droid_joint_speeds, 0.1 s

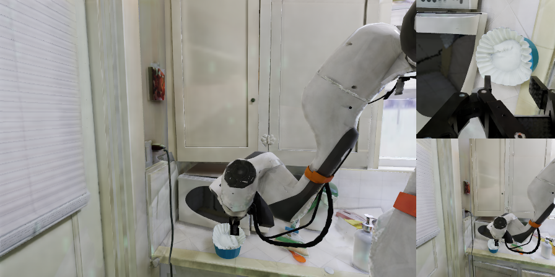R joints 17 -20 -12 -160 -91 149 31, 456 -8 191, 57 -41 -71, -56 44 -70, 46. Camera -78 423 561, 85 -52 -11, -52 -85 0

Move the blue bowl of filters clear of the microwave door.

[0.00, 0.63, -0.03, 0.28, -0.60, 0.11, 0.70, 0.44]
